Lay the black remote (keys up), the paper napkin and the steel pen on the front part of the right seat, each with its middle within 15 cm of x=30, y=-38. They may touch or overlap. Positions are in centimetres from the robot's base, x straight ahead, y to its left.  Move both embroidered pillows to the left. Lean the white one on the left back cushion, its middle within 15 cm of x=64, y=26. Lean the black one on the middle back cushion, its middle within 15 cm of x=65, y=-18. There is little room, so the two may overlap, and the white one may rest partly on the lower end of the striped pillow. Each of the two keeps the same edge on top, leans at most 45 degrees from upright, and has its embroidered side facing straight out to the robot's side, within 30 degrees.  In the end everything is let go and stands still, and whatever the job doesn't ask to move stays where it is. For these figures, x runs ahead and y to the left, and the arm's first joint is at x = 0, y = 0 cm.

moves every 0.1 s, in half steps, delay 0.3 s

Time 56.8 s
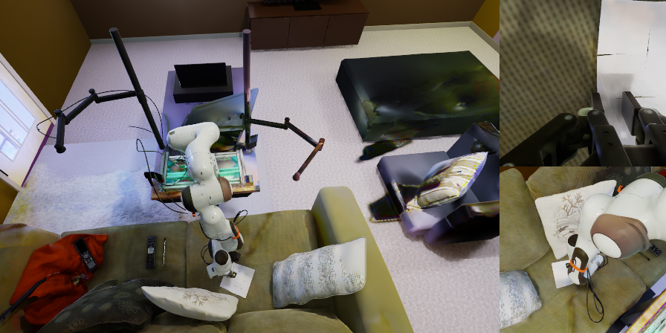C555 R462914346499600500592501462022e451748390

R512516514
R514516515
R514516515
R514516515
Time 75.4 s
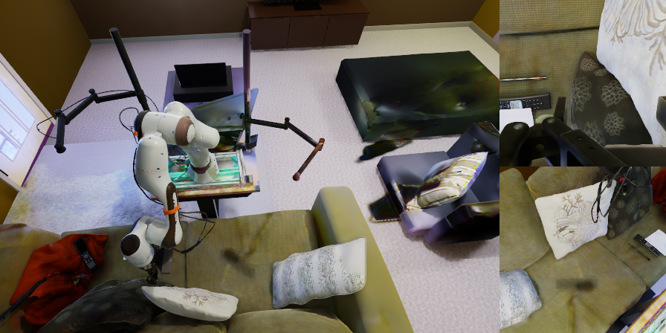C555 R396811327501600501502501400080e419678419

R551468421499532503506
R559476408497530502500
R563486399497526502500
R558496399499522503500
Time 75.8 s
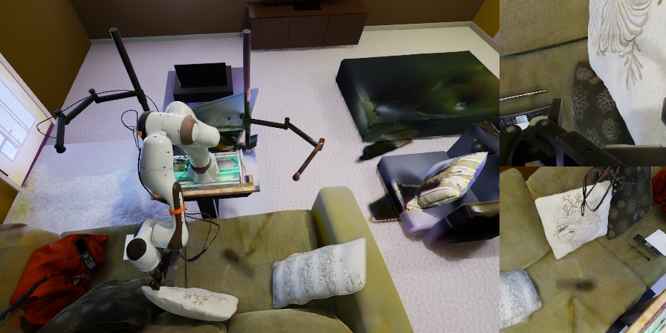C555 R404806321501600501489501401087e423678419

R549510400499518503500
R540516404499514503500
R530520411499510503500
R524520420501508502500
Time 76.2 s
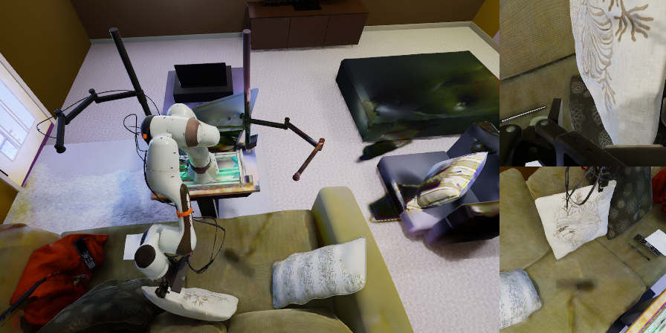C555 R414803312501600499477499403087e426680416

R518516429501506502500
R515514435
R512514442
R511514447
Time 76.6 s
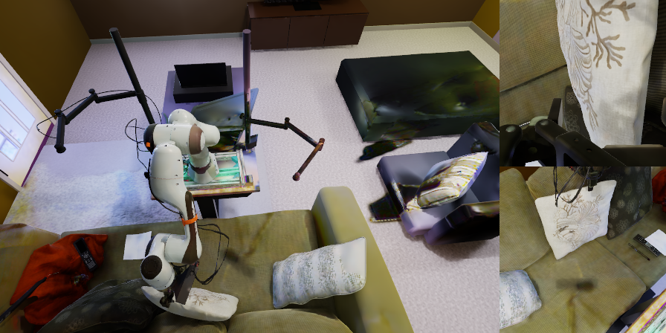C555 R420804304501600499474500404087e428684411

R513514451
R512512453
R514512452
R512510456
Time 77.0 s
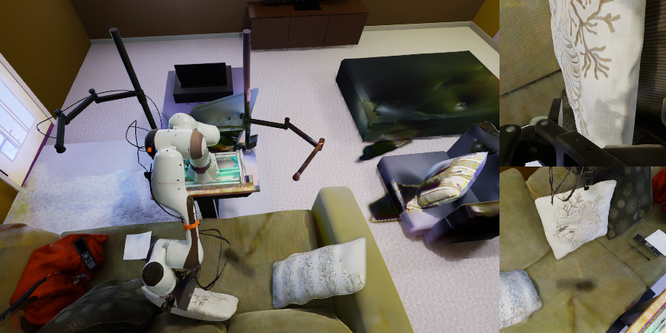C555 R421805300501600500473500404087e429687408

R508510461
R504508466
R504508469
R503506472
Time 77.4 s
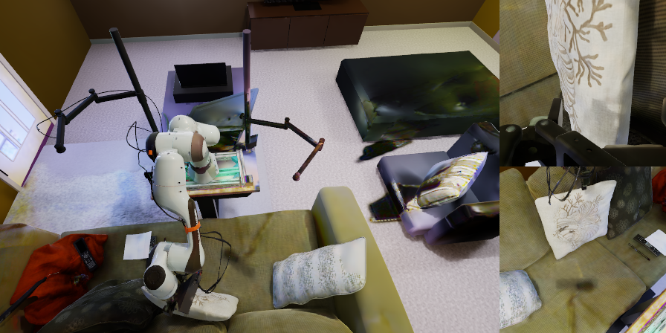C555 R423806298501600500473500404087e429689406

R503506472
R503504472
R502500474
R500496481
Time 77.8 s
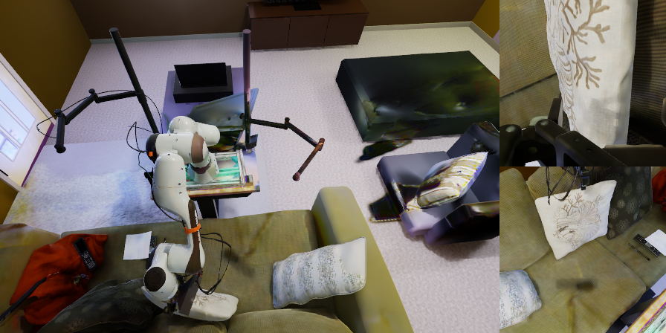C555 R423807297501600500473500404087e429690405

R498494489
R496494498
R497494502
R498498504
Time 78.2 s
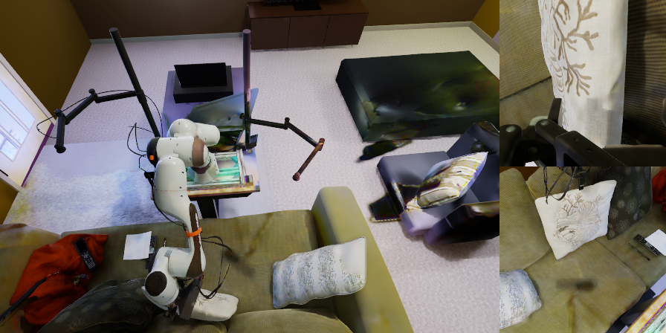C555 R424808294500600500472500404087e430693403

R499498506
R499498506
R499498506
R501498504
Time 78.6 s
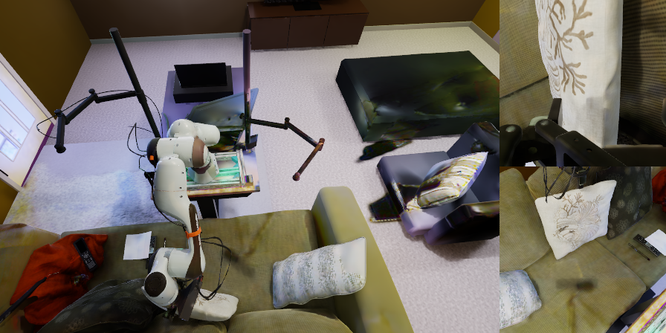C555 R423807293500600499472499404087e430693403

R501498504
R501498504
R501498504
R499498506
R499498506
R499498506
R501498504
R501498504
R501498504
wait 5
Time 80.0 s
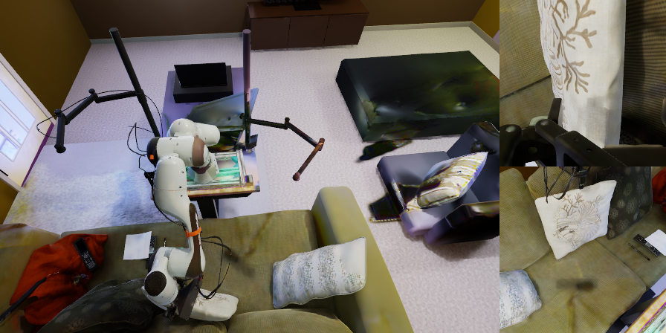C555 R423807294500600500472500404087e430693403

hold
R499526496
R502550496498502501500
R501574494
R503594491
R504596492
R504592492
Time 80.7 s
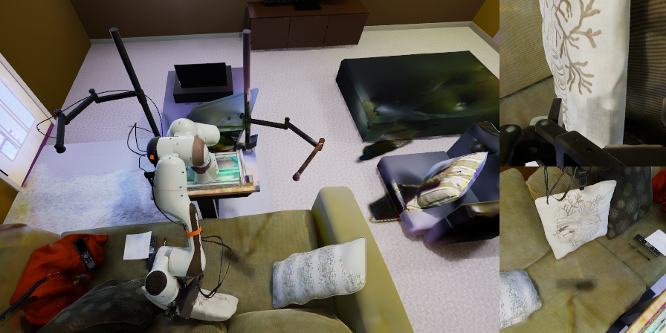C555 R423809295500600500472500404087e430693403

R506578494
R507566496
R507546493
R508528490
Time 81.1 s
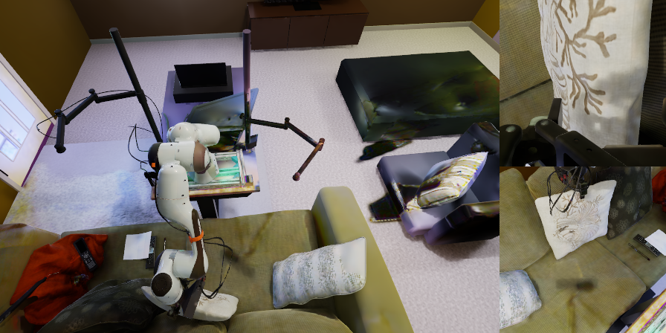C555 R423821297499600500472500404087e430697400

R507518488
R506512487
R506512487498506497460
R507512488499504498460
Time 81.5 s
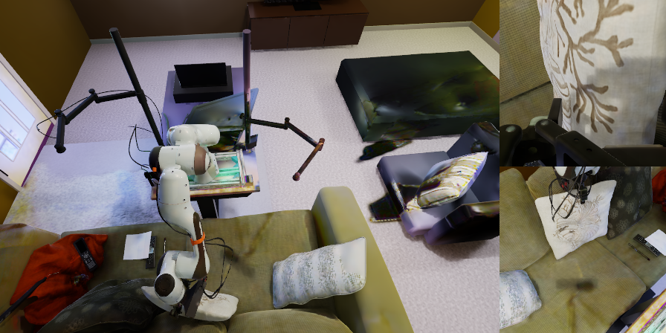C555 R424827297499600500472500404087e431700399

R505510489499502498460
R503508491499502498460
R504508495502500499460
R504508495502500499460
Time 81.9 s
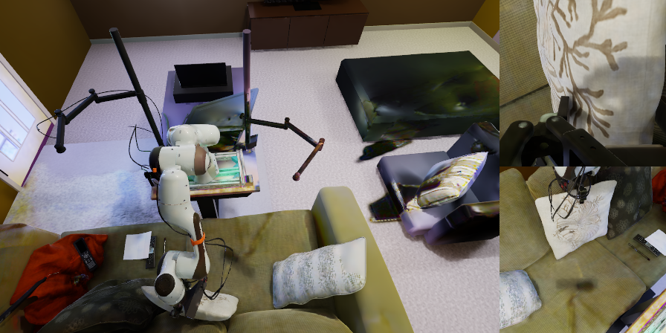C555 R424828297499600499471499404072e431700398

R503508498502500499460
R503508498502500499460
R503508498502500499460
R503508498
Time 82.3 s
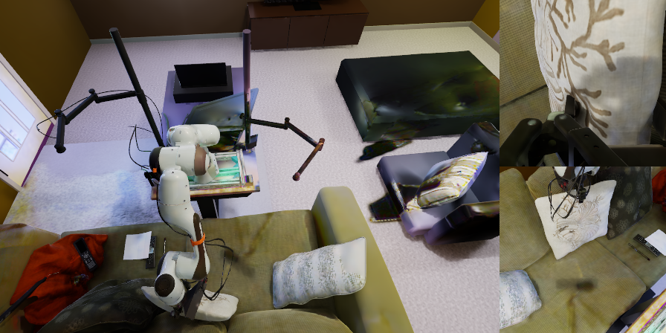C555 R424828296499600499471499404066e431700398

R503508498
R503508498
R503508498
R503484505
R503460512
R502442518
R503422522
R501424523
R499432524
R500446526
R499460527
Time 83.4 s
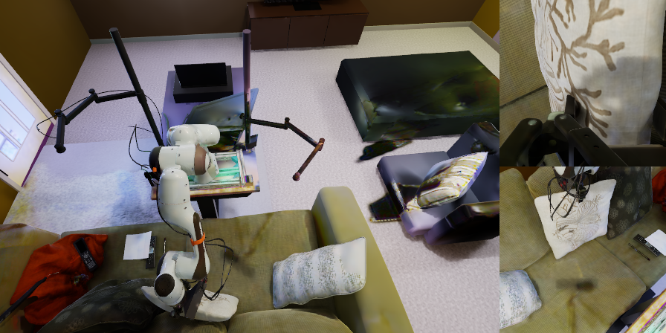C555 R424825296499600499470498405066e431700399

R498466526
R498466523
R499466520
R499470513
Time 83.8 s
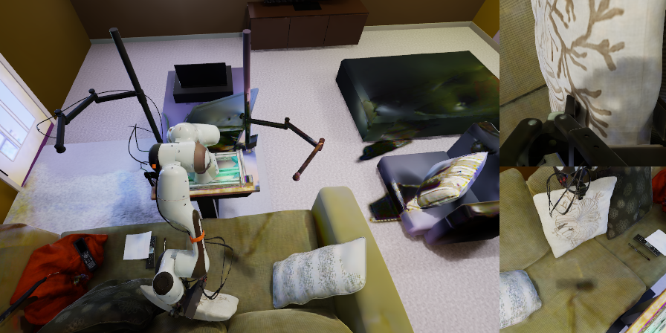C555 R424822296500600498470498405066e431697400

R498480508
R497492502
R497504499
R498508497
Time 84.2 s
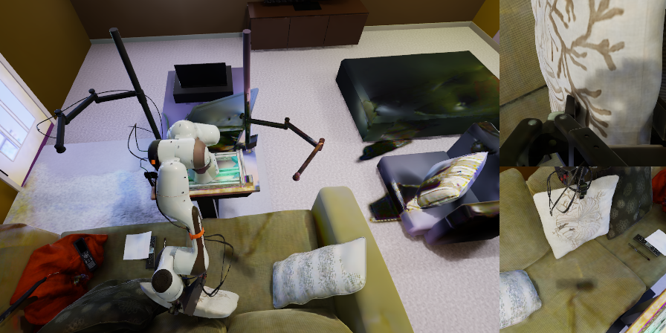C555 R424818299500600500470500405066e430694402

R497508495
R497506492
R496506491
R521506491
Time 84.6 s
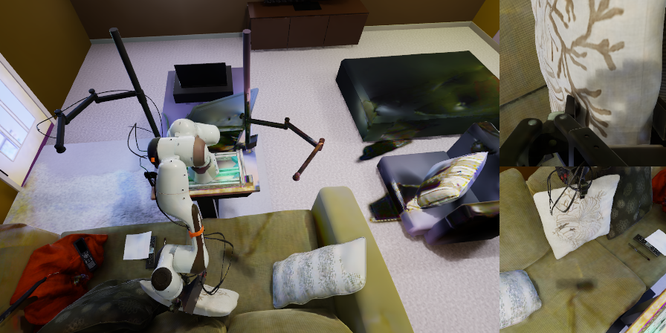C555 R425817300500600500470500405066e430693403

R546506494501494502490
R573506495503492501490
R593506496503490501490
R584506497503492501490
R584504497504494499490
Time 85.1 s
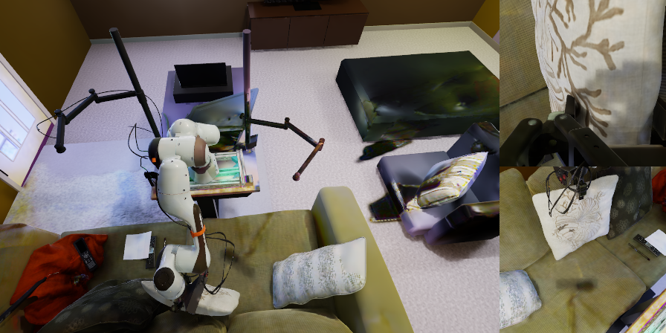C555 R428817300500600500472500404066e432693403

R584504497504494499490
R572504493504496499490
R578504492506496501490
R583506491506496501490
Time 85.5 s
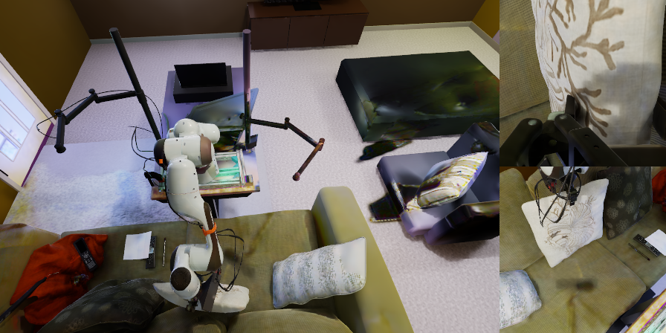C555 R442818301500600501478501402065e436693404

R572506489506496501490
R578510484504496499490
R582512482506496498490
R566512480
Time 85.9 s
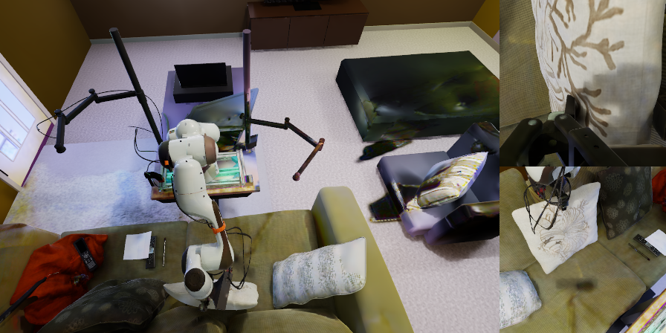C555 R454818302501600503482503402065e440694403

R572518474506496501490
R577522468507496500490
R562520471506498501490
R566524466507498500490
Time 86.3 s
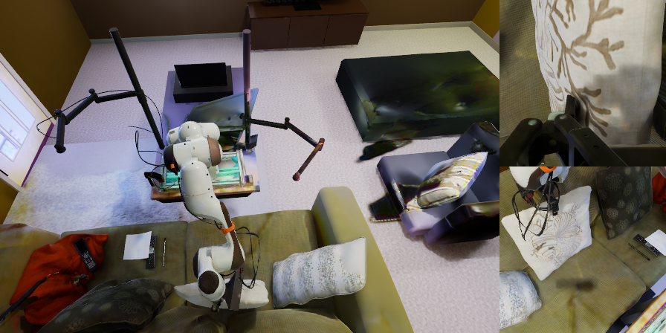C555 R465818302501600506486506401065e444697402

R566528462507498500490
R551524464
R544534461
R535542462504502499490
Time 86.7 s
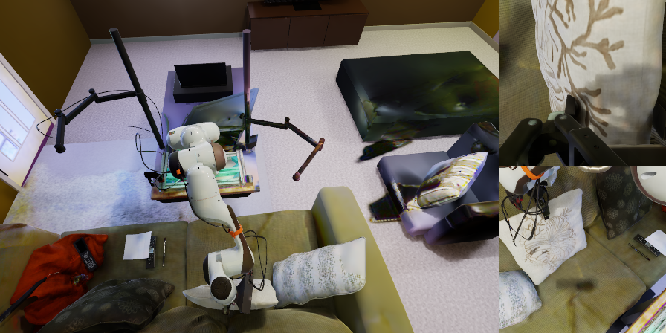C555 R475820300501600508490508401065e448703399

R530540469504504499490
R525538465503504498490
R521534462
R520528461
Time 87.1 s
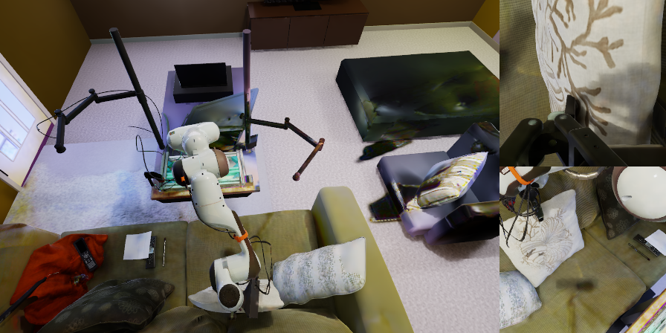C555 R480823296500599511492511401065e450711396

R517522467501506497490
R515518468499506498490
R514516470499506498490
R512516468499506498490
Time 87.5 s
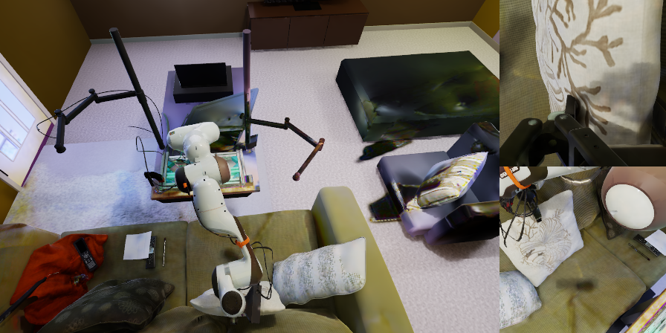C555 R482827293500599512492512401065e451718393

R511516466498506497490
R509516470499506498490
R507516474498506497490
R506516477496506498490
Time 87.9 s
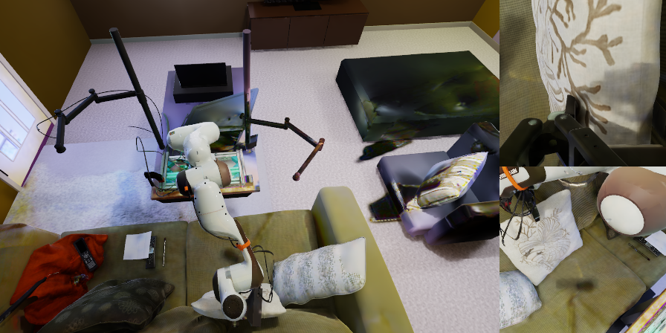C555 R483828291500599512492512401065e451723392

R506516480496506498524
R504516481496506498524
R505516482496506498524
R505516485496506498517
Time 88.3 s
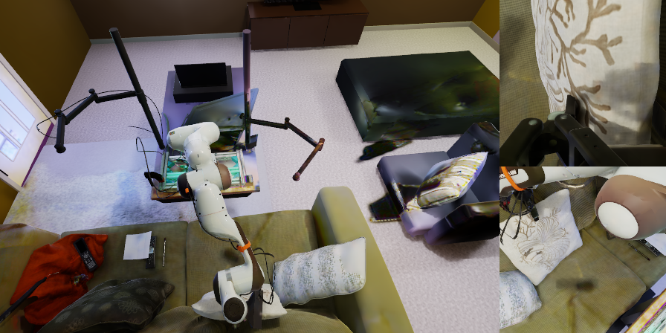C555 R483828289500599512492512401065e452726391

R502520492499504498509
R501518497
R498514501
R499510506
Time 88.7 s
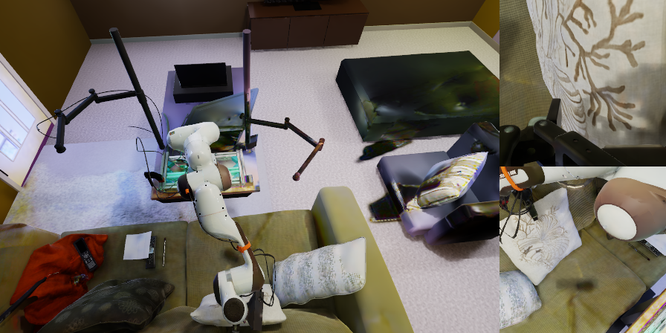C555 R484828287500599510491510401089e452727391

R499504506
R500500507
R502498506
R502496506
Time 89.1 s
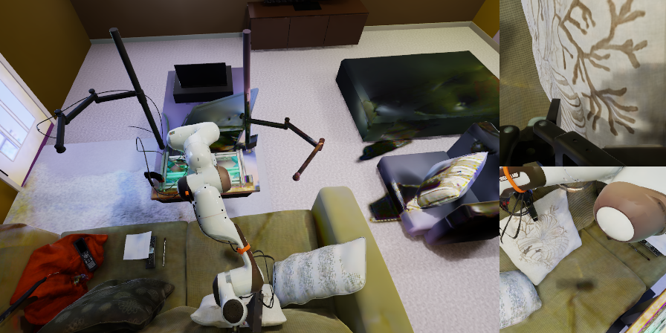C555 R484830286501600510490510401089e451730391

R502496506
R502496506
R502496506
R502496506
R501496504
R501496504
R499496503
R499496503
R499496503
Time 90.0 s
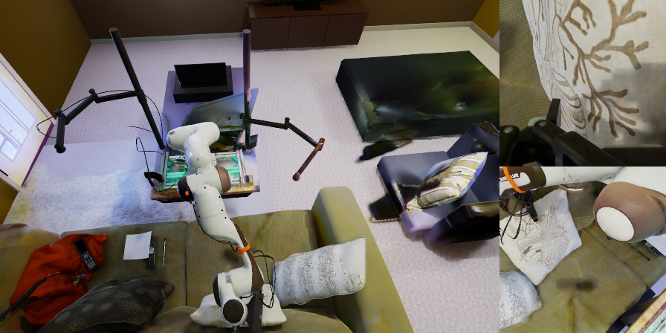C555 R484830287501599510490510401089e451730391

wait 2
R498472501
R498446501496500501500
R499418503493500500500
R496400505491500501500
R486390507489500502500
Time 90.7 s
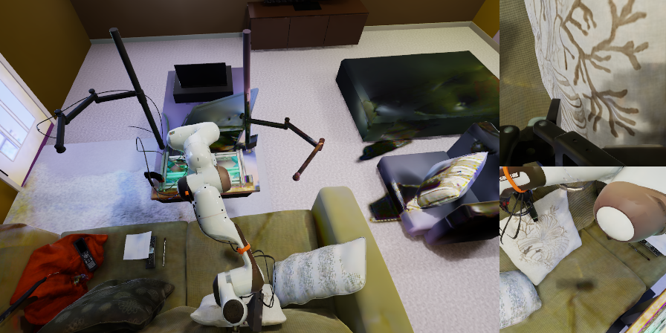C555 R484829287501599511490511401089e451729391

R474390508491500504500
R444416506490500507500
R417444504491498508500
R403468502494496509500
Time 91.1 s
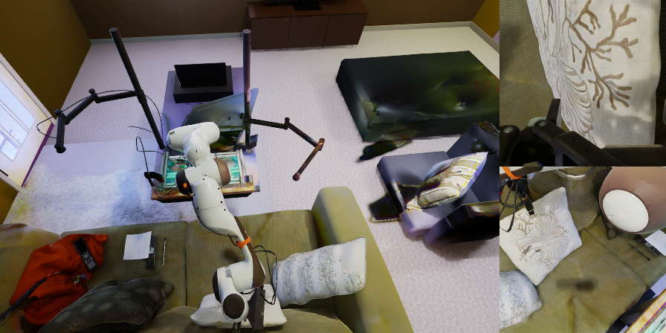C555 R485815287501600508491508401089e451719393

R394488495493494507500
R391500490493492507500
R389504487493492507500
R417504487493492504500
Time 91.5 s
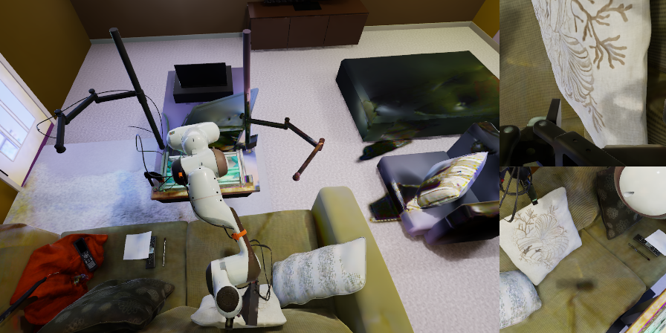C555 R476805288497600506491505401089e448709397

R419502486493492504500
R415498484492490505500
R402498483493490507500
R421498485493492504500
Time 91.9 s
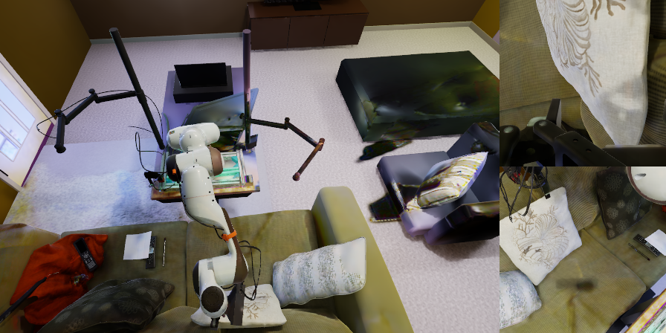C555 R462805287494600505492505400089e444705397

R418498485493492504500
R412498483493490507500
R401498481493490507500
R422498484492490505500
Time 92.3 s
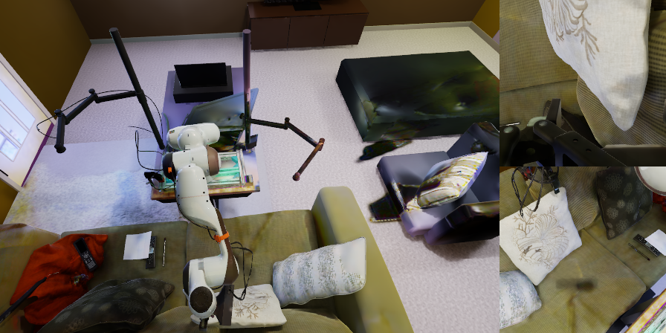C555 R451805287490599505494504400089e441704397

R419498482493490504500
R414498482493490507500
R402498483493490507500
R421498482493490504500
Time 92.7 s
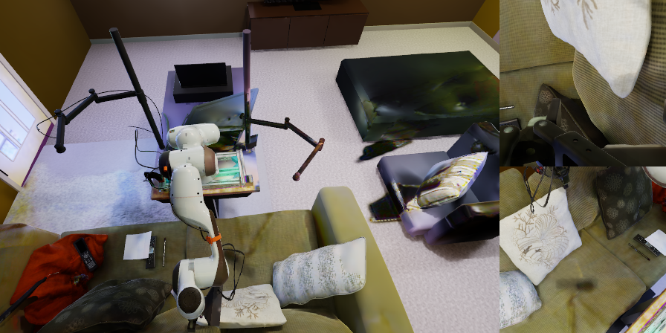C555 R439805286487599504497504400089e438703397

R417498483493490504500
R413498481493490507500
R403498480494490509500
R423500481494490506500
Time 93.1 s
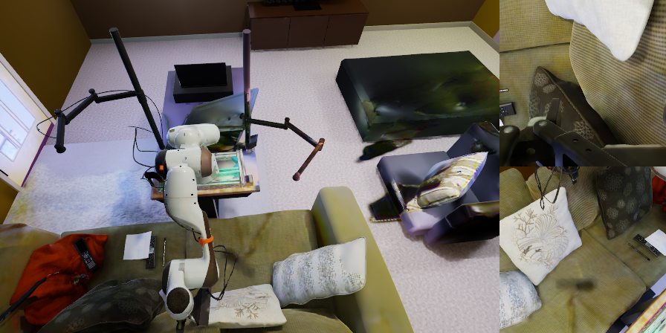C555 R428805285484599503499503400089e435703397

R420502481494490506500
R414506478493490507500
R404510474493490507500
R396520473493490507500
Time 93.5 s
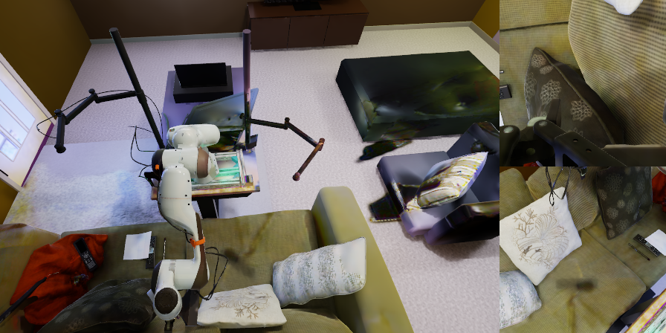C555 R416805285481598503501503400089e432703397

R392528470493490504500
R403532468493490504500
R410536466493492504500
R424534461493492504500
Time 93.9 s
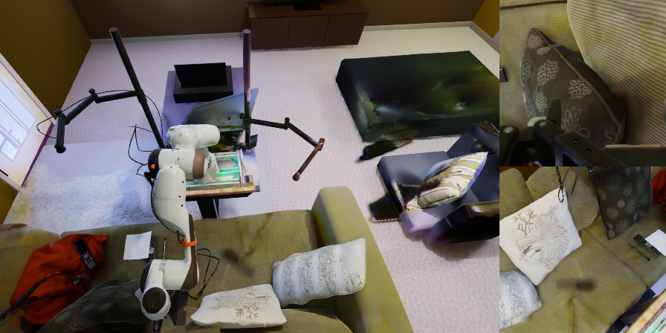C555 R404805284478598502503503400089e429703397

R435530459493492504500
R444528458493492504500
R452524460493492504500
R458520461492494503500
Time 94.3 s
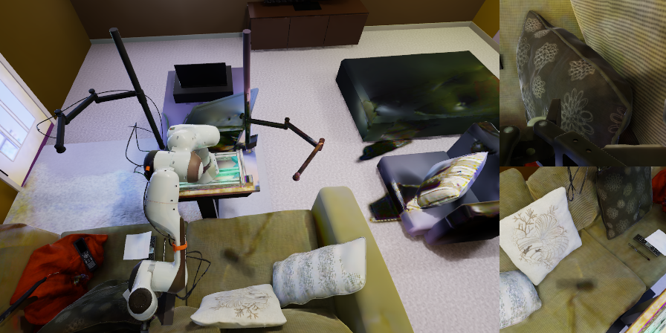C555 R392809285477597502504503400089e424706395

R463518462492494503500
R464518464492494503500
R467518464492494503500
R465518465494494502500
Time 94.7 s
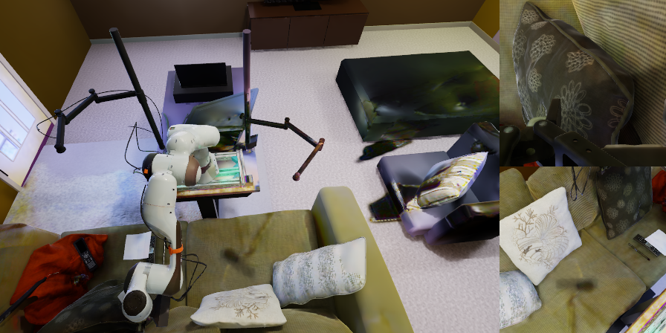C555 R387811284477597502504503400089e422709394

R465518465494492502500
R471514467494492502500
R476512468494494502500
R483510470494494502500
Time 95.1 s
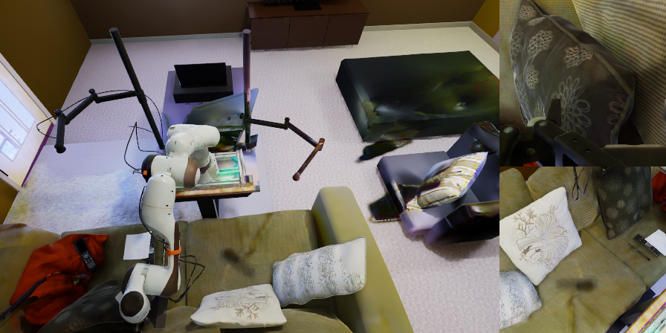C555 R385813283477597502504503400089e421710394

R486508471494494502500
R486508471494494502500
R486508471494494502500
R486508476494496502500
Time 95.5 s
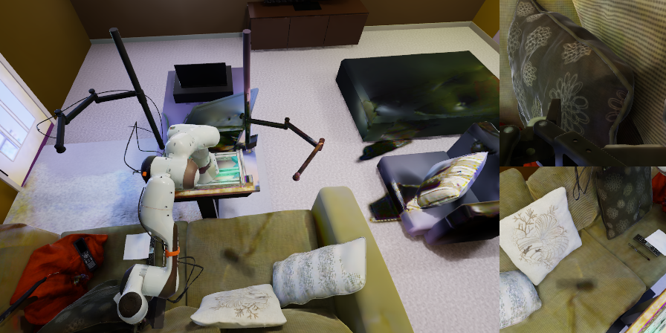C555 R383813282476597502505503400089e420712393

R489508483
R493506490
R499502496
hold
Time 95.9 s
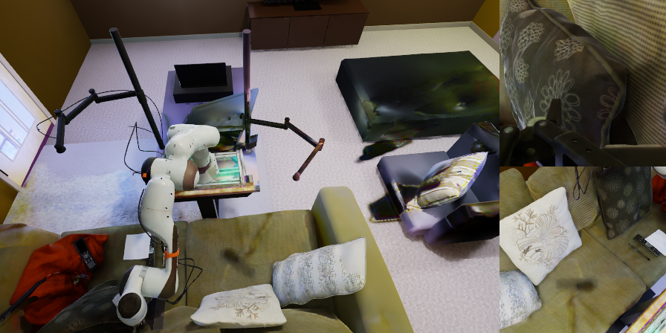C555 R382814280476597499507501400089e420713392

R506496501
R504496502
R505498504
R503498505
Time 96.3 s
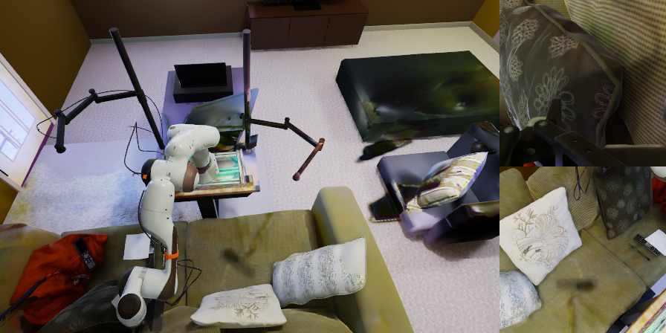C555 R381815278475597498507500400089e420715392

R503498505
R503498505
R502498506
R502498506
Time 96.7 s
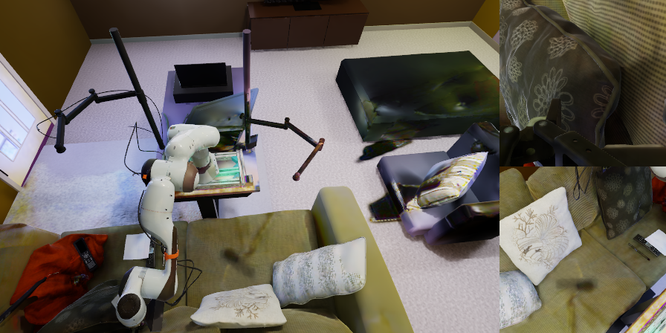C555 R381815278476597498507500400089e420715392

R502498506
R502498506
R502498506
R502498506
R502498506
R501498504
R502498503
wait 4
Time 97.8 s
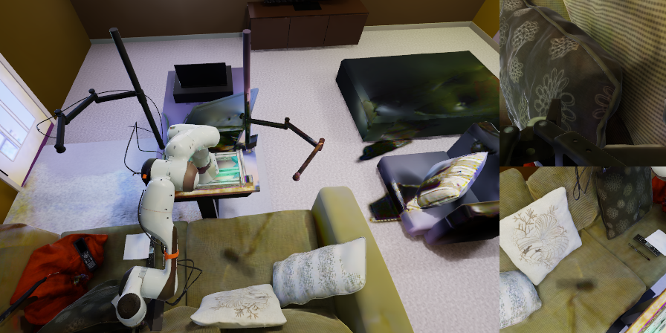C555 R381815279476597498507500400089e420714392

hold
R491522501
R485542503
R478562503
R472576497
R466582491
